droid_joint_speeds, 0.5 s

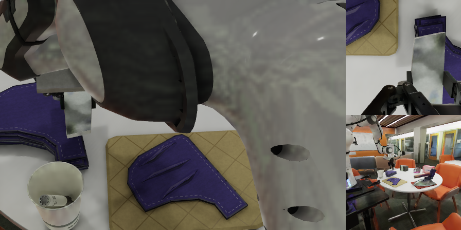R joints 28 44 -4 -103 7 148 13, 595 272 110, 1 3 -100, -9 100 3, 49. Camera -14 191 871, 60 -9 -79, -5 -100 8

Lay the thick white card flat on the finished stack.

[0.04, 0.22, 0.05, 0.37, -0.04, -0.15, -0.07, 0.89]
